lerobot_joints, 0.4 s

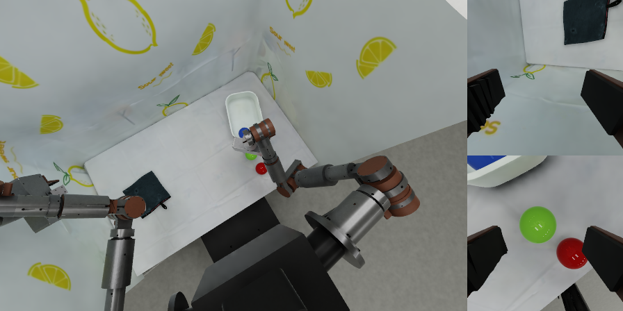R joints -74 108 87 -119 -33 135 40, 339 -230 101, -1 -16 -99, -68 -72 12, 72. L joints 4 107 47 92 -114 126 135, 477 426 373, 30 0 -95, -95 -2 -30, 72. Camera 177 -34 1105, 18 -11 -98, -49 -87 0
{"right_j1.pos": -73.6, "right_j2.pos": 107.6, "right_j3.pos": 87.1, "right_j4.pos": -119.2, "right_j5.pos": -33.3, "right_j6.pos": 135.3, "right_j7.pos": 39.6, "right_grip.pos": 100, "left_j1.pos": 4.3, "left_j2.pos": 106.7, "left_j3.pos": 46.9, "left_j4.pos": 92.1, "left_j5.pos": -113.5, "left_j6.pos": 126.1, "left_j7.pos": 135.5, "left_grip.pos": 100}

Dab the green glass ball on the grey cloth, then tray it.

{"right_j1.pos": -73.1, "right_j2.pos": 107.3, "right_j3.pos": 89.2, "right_j4.pos": -119.6, "right_j5.pos": -28.7, "right_j6.pos": 135.1, "right_j7.pos": 32.2, "right_grip.pos": 100, "left_j1.pos": 4.3, "left_j2.pos": 106.7, "left_j3.pos": 46.9, "left_j4.pos": 92.1, "left_j5.pos": -113.5, "left_j6.pos": 126.1, "left_j7.pos": 135.5, "left_grip.pos": 100}
